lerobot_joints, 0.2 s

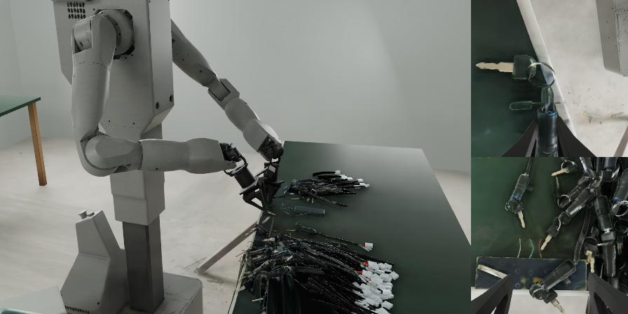R joints -19 -38 50 97 -72 -35 -43, 571 -142 135, 58 8 -81, 15 -99 1, 65. L joints 34 33 -66 -74 -19 19 61, 523 106 26, -5 -22 -97, -98 21 0, 17. Torso joints -139. Camera 957 -1663 881, -29 89 -34, 95 31 0
{"right_j1.pos": -18.7, "right_j2.pos": -38.2, "right_j3.pos": 50.3, "right_j4.pos": 97.1, "right_j5.pos": -72.4, "right_j6.pos": -35.0, "right_j7.pos": -43.4, "right_grip.pos": 72, "left_j1.pos": 33.7, "left_j2.pos": 32.5, "left_j3.pos": -66.1, "left_j4.pos": -73.8, "left_j5.pos": -19.1, "left_j6.pos": 19.4, "left_j7.pos": 60.5, "left_grip.pos": 19, "t1.pos": -138.7}

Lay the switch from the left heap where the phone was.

{"right_j1.pos": -18.7, "right_j2.pos": -38.2, "right_j3.pos": 50.3, "right_j4.pos": 97.1, "right_j5.pos": -72.4, "right_j6.pos": -35.0, "right_j7.pos": -43.4, "right_grip.pos": 73, "left_j1.pos": 34.0, "left_j2.pos": 31.4, "left_j3.pos": -66.0, "left_j4.pos": -72.2, "left_j5.pos": -18.8, "left_j6.pos": 18.8, "left_j7.pos": 60.5, "left_grip.pos": 0, "t1.pos": -138.7}
